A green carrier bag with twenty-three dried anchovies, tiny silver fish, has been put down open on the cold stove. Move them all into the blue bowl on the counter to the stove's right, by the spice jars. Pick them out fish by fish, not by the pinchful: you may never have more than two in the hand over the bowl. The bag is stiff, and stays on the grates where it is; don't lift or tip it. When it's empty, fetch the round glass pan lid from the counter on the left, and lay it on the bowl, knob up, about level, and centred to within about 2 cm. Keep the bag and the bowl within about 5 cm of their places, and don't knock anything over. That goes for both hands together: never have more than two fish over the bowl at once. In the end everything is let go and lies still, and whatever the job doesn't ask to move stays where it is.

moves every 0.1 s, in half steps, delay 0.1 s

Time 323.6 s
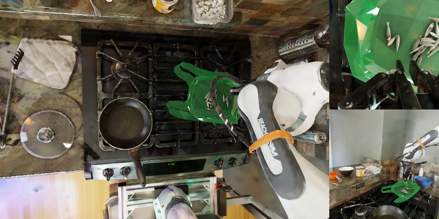C578 R603660266500600499400500494016e563546164

hold
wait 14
R502512503
R502526503500502500500
R501550502500504500500
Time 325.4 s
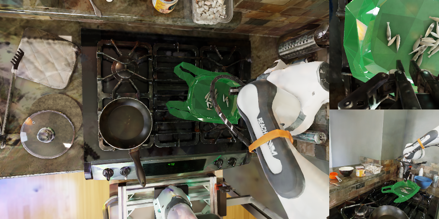C578 R603661266500600499400500494016e563546165

R500568500500506500500
R499560498500506500500
R498548494500506500500
R497532492500508500500
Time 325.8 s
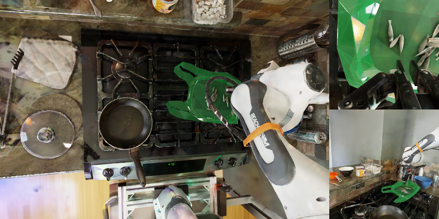C578 R604669267500600499400500495016e565548169

R497530492500506500500
R496534491
R496530491
R496522491
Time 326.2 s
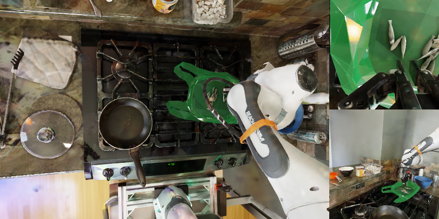C578 R604674268500600499400500497016e566549171

R496512491
R496504491
R496500491
R496502491
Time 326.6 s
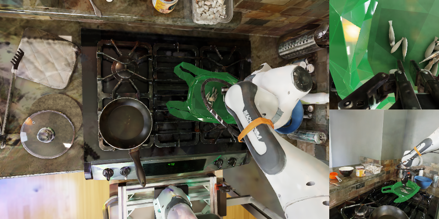C578 R604676267500600499400500497016e567550172

R496504491
R497506492
R498504494
R499502496
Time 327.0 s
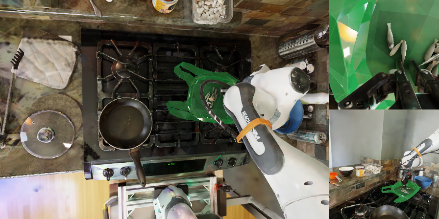C578 R603677267500600499400500498016e567550172

R501502497
R500500493
R501500487
R501500483
R500500478
